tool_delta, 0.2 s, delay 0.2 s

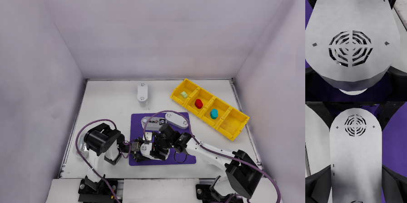R 7 896 268, -67 74 4, 10 4 99, 70. L -30 961 271, 99 10 -11, -11 -2 -99, 61. Camera 989, -1 84 55, 100 1 0

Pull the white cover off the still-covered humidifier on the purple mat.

R524500482499509497460 L483501495504494490459
